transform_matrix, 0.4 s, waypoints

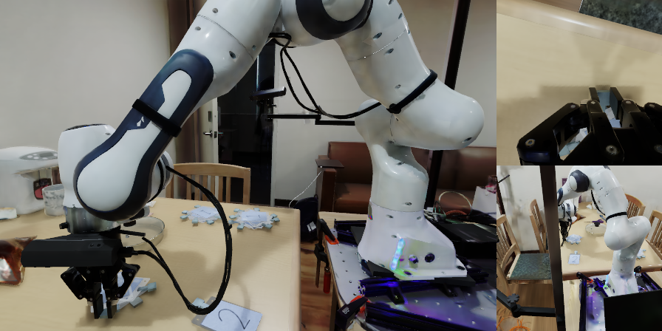R 588 253 36, -2 6 -100, 98 20 -1, 20. Camera 257 609 417, 16 -96 -23, -99 -16 1
matrix: -0.200 0.980 -0.021 0.588 0.978 0.201 0.063 0.253 0.066 -0.008 -0.998 0.036; gripper: 0.020

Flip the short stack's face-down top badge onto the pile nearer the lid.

matrix: -0.179 0.983 -0.028 0.588 0.982 0.181 0.057 0.255 0.061 -0.017 -0.998 0.031; gripper: 0.000
